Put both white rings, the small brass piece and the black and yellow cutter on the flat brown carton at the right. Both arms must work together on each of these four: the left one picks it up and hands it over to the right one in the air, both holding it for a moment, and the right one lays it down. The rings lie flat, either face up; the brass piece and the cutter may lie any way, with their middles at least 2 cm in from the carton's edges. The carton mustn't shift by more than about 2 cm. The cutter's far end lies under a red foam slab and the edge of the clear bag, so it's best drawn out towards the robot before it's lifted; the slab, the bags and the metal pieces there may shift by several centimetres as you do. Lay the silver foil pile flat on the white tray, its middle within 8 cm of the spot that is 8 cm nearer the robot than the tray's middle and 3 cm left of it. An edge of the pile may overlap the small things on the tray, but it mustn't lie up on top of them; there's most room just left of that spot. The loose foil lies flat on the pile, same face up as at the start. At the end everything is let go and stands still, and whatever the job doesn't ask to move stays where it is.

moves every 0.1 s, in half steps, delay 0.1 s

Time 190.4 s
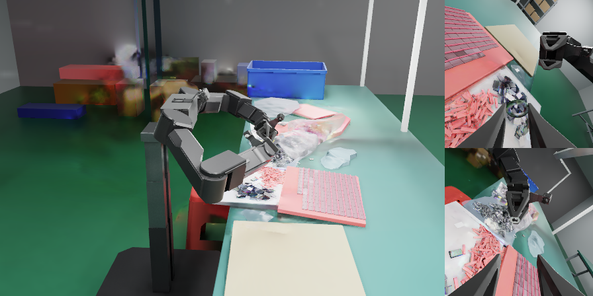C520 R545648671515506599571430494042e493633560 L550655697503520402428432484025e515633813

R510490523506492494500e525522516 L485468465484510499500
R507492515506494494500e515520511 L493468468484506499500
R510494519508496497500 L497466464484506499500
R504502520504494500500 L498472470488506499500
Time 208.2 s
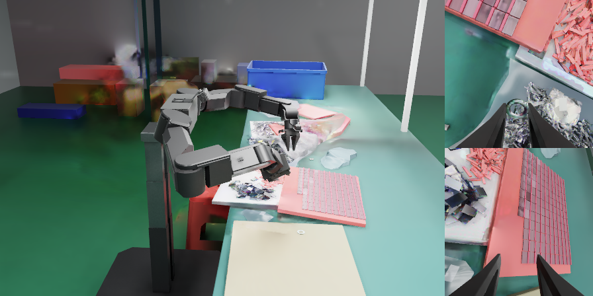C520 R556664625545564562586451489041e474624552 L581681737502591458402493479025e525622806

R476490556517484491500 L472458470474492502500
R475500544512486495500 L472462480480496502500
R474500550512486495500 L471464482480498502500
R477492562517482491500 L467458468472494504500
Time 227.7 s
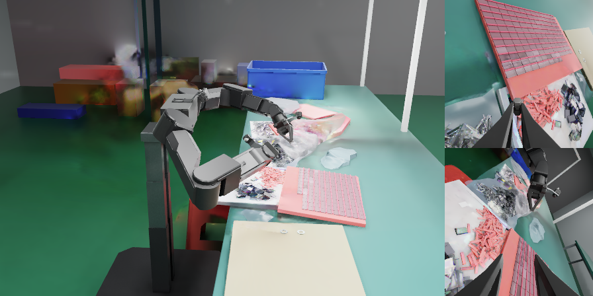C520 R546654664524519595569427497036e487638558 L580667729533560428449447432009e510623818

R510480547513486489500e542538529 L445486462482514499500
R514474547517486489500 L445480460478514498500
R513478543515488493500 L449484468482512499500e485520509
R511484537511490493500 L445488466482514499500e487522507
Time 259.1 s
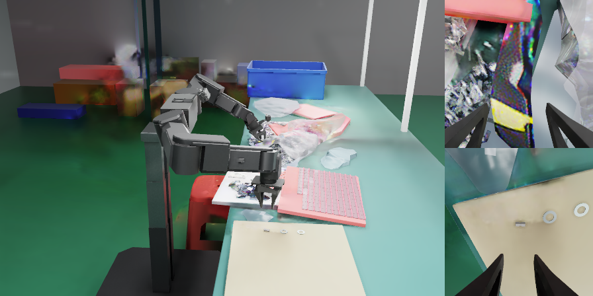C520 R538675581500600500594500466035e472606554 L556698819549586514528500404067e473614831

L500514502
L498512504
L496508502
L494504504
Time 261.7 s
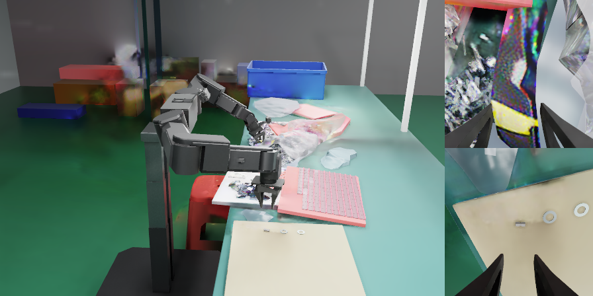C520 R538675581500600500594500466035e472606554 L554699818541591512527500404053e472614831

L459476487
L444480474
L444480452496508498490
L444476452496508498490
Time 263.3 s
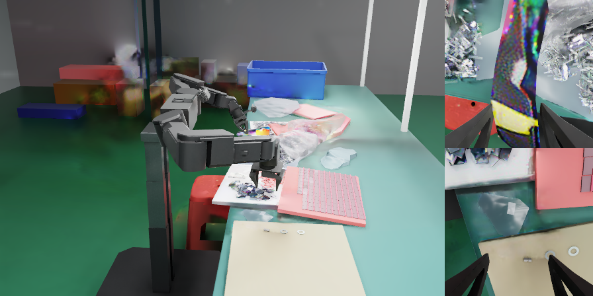C520 R540668605505598521595502470069e476604555 L533680803544590500508497400053e444612829

R505474564513494493500 L512476453497524490490
R501476564514492495500 L512474449497526490490
R506472570516494495500 L514474445497528490490
R503476562512494495500 L514474449499524490490
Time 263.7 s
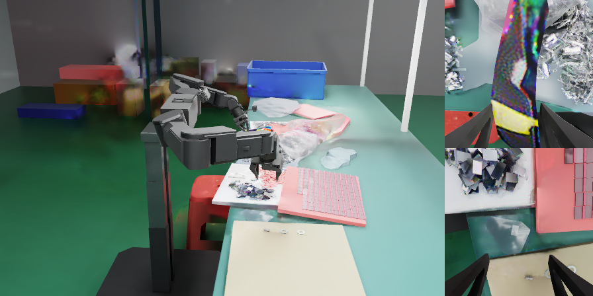C520 R542663617508595531596501471069e479603556 L534676796547588492492495400053e444613829

R501476564512492495500 L514478447499526492490
R504472570516494495500 L515476435497532490490
R503476562514492495500 L515478441497526490490
R501476564514492497500 L513478441497526492490
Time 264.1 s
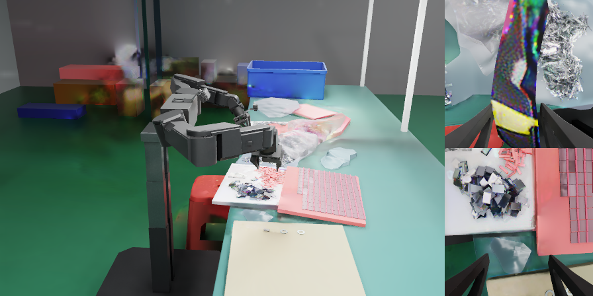C520 R543658629510591540597500474069e483602558 L536674789548586484477494403053e445613830

R501476568516496497500 L515478435497532492490
R501480562512494497500 L515478441497528492490
R497482564512492497500 L513482439497526492490
R501478568516494495500e533510511 L514482431495530490490
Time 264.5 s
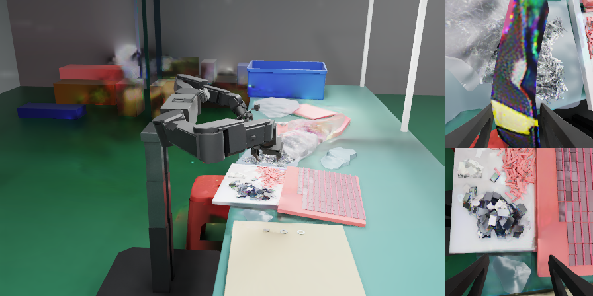C520 R545653642513586549597499476069e489600560 L538671780547584474461493408053e450613831

R497482558512492497500e529512510 L511484437497528492490
R493488559512492499500 L510486431498528494490
R499486558514496499500 L514486419497534492490
R497486558512494499500 L514488403495540492490
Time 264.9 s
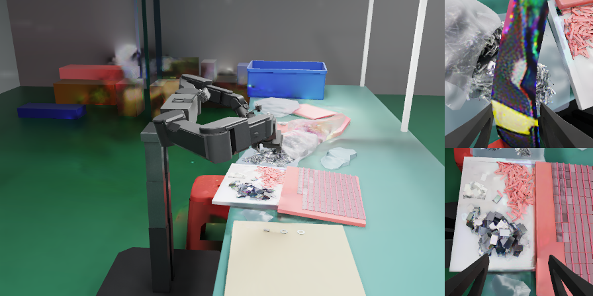C520 R546648653515580557597497478069e494601563 L541670769544582464445493417053e458613831

R494492551510494501500 L512490405495538492490
R494496531508496501500 L507494433498526496490
R496500524506496502500 L505496433498526496490
R498498524506496502500 L508496423496530496490
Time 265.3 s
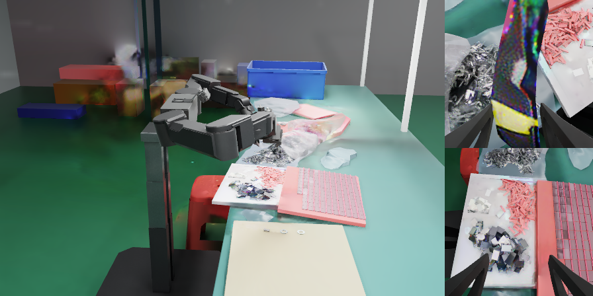C520 R546646659515577561598497480069e497600565 L543669757540580456432494427053e470613831

R496500522 L507498433498526496490
R498500522504498502500 L507498433498526496490
R498498520506500502500 L506500429498528496490
R493500519 L509500437498524498490e565516487
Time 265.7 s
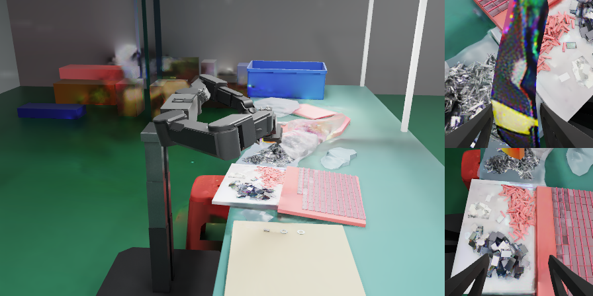C520 R547645662515575564598497480069e499600566 L544669743532579447419495442053e482614829

R493502519502496502500 L509500437498524498490e565520483
R495502518504496502500 L511504435496526498490
R495502516 L513496439496524496490
R497502514 L515494437496524494490
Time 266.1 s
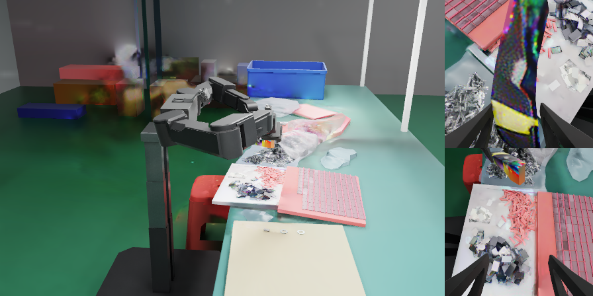C520 R546644665515574565598497481069e501600567 L545670733524578442411494455053e493616826

R497500514504500502500 L515494433496526494490
R497500516e510514503 L513494439496522496490
R493504511 L513492435496524496490
R494506506 L515488433498526496490
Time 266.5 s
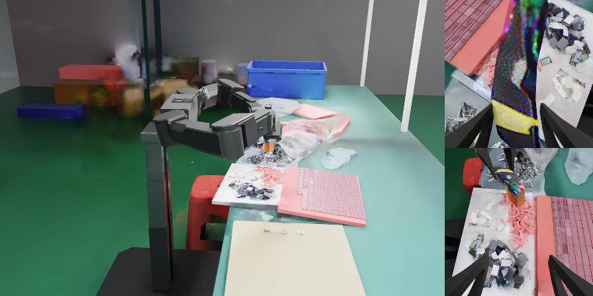C520 R547643666515573567598497481069e501600567 L547670722515577438405494469053e505618820

R494504504 L517488438498522494490
R496504504 L515476437496524494490e555512462
R496504504 L515472441496524494490e553510462
R496504504 L516476445494516496490
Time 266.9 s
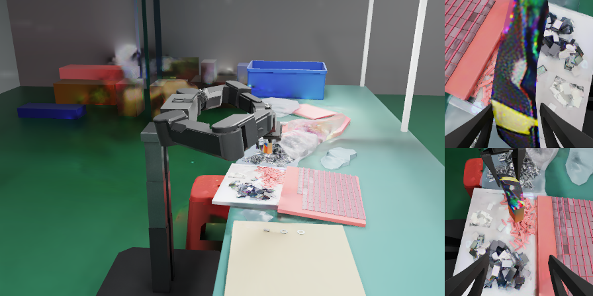C520 R546644667515573567598497481069e502601567 L549668712508576436401498485053e515619814

R496502502 L504482452496516500490
L503476458496516500490
L508474453496516498490
L507472457496514498490
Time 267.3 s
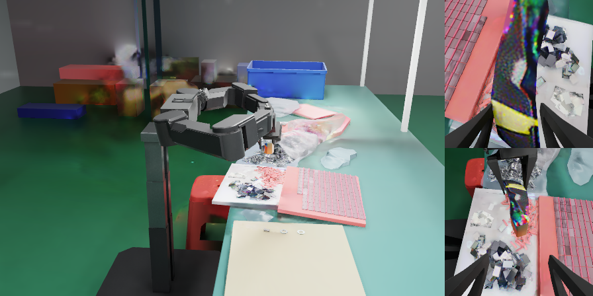C520 R546644667514573567598498482069e502601567 L550666703500575434400498498053e523620807

L507476467496510498490
L506478471496510498490
L502480474496510498490
L502480474496508498490
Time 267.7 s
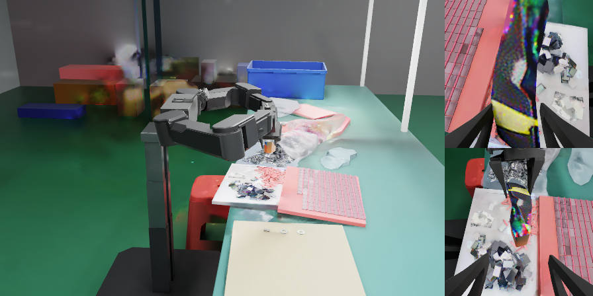C520 R546644667514573567598498482069e502602567 L552664700497575434400498503053e527619804

L500480474496508498490
L500480474496508500490
L500480476496506500490
L501484482
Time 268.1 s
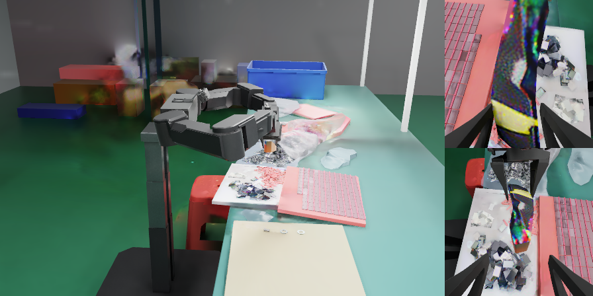C520 R546644667514573567598498482069e502602567 L552663697494575434400498506053e529619801

L497486488
L495486488
L495488488
L495490490
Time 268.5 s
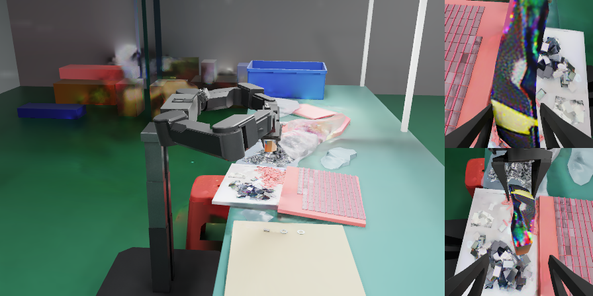C520 R546644667514573567598498482069e502602567 L552662696494574433400498507053e530618801

L498496494
L498496496
hold
hold
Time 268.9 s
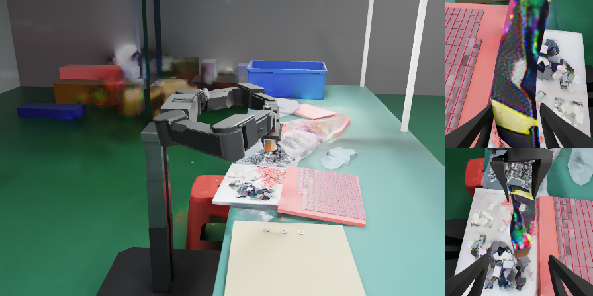C520 R546644667514573567598498482069e502602567 L552661696494574433400499508053e530618800

hold
hold
R503516514
R506530526
R502526524
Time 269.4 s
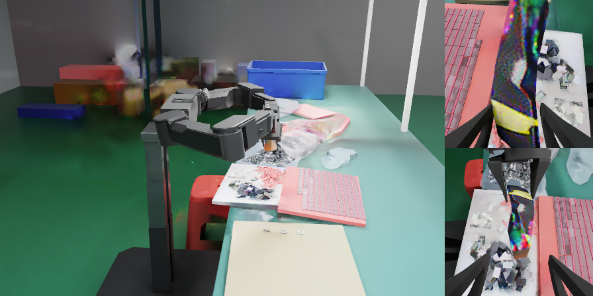C520 R547645668515572567598498480069e503602568 L552661696494574433400499508053e530618800

R500524526
R506522522
R502524520
R499522518
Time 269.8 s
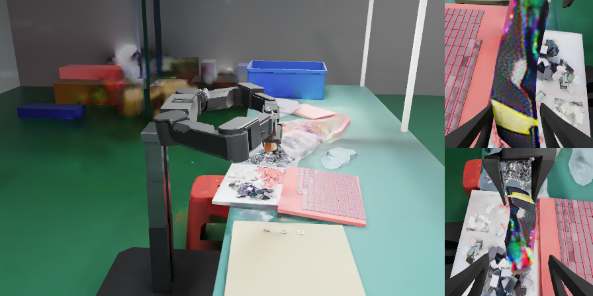C520 R547649672514572567598499481069e507604570 L552661696494574433400499508053e530618800

R503518516
R501518516
R501516516
R503516514
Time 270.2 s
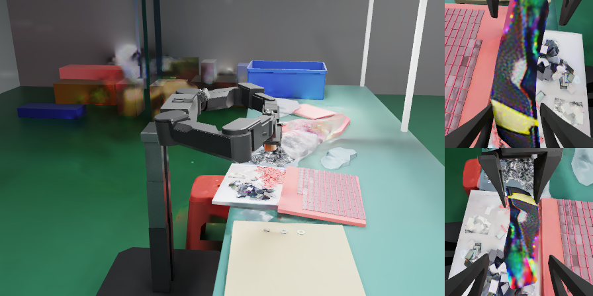C520 R548652674514572567598499481069e510605572 L552661696494574433400499508053e530618800

R501514512
R501514512
R503514512
R501512510
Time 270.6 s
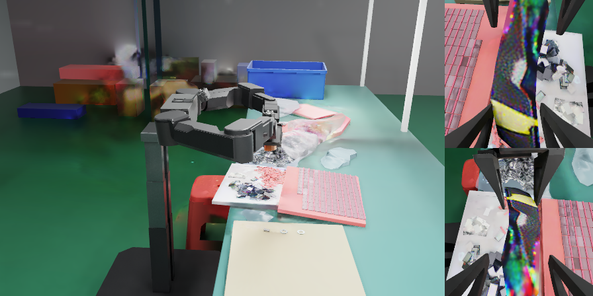C520 R548654676514572567598499481069e511606573 L552661696494574433400499508053e530618800

R500508506
R502504504
R502504504
R502502502
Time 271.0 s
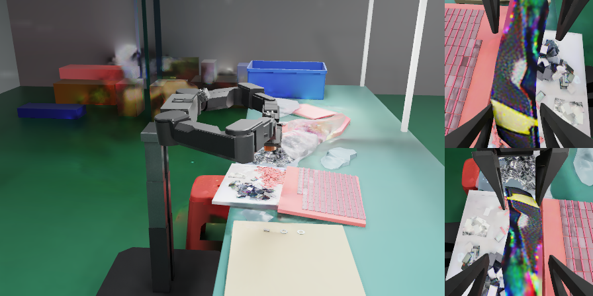C520 R548654677514573567598499481069e512606574 L552661696494574433400499508053e530618800

hold
R502500500500500498460
R502500500500500498460
R500500500500500500464
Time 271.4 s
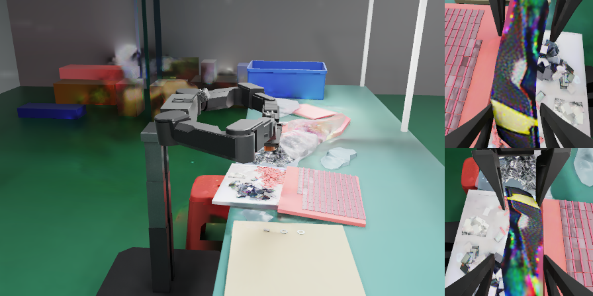C520 R548655677515573567598498481036e512606574 L552661696493574433400499508053e530618800

R498500500500498500485
R498500500500498500485
R498500500500500500485
hold
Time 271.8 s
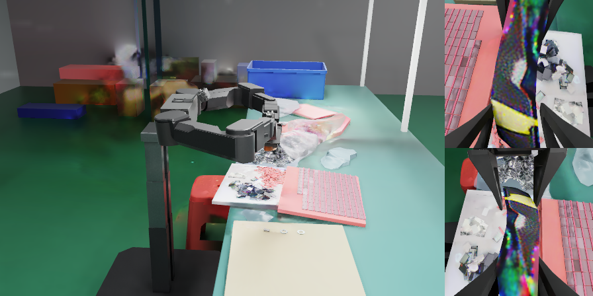C520 R549655677515573567598498481036e512606574 L552661695494574433400499508053e530618800

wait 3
L500502502500500500522
L500500502500500500522
L500502502500500500518
R506496500
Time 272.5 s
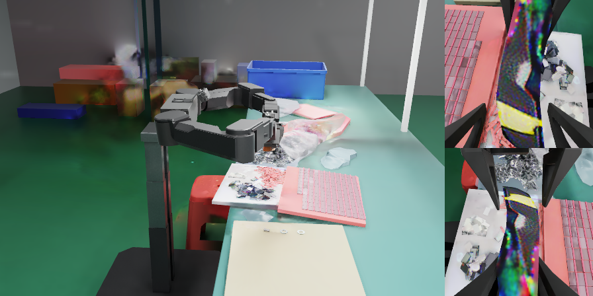C520 R547655677514573567598498482036e512606574 L552661695494574433400499508073e530618800

R506496500
R506498500
R504498500
R502496470 L502480520
R499496440 L503458540
R507496441 L511460535
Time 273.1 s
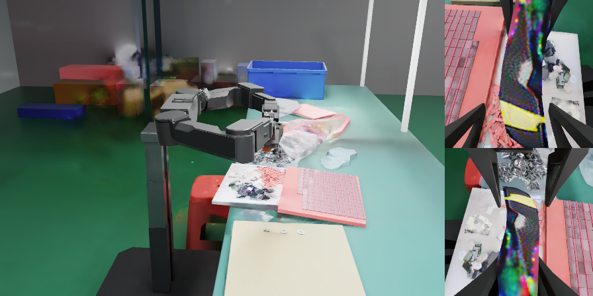C520 R546655676511573567599499485036e511606573 L551659697491574433401497510073e529617801

R513496433500512498490 L514458527
R502496432500506498490 L508454523
R501496412500510498490 L512438527
R509496433500512498490 L518454523500496496500
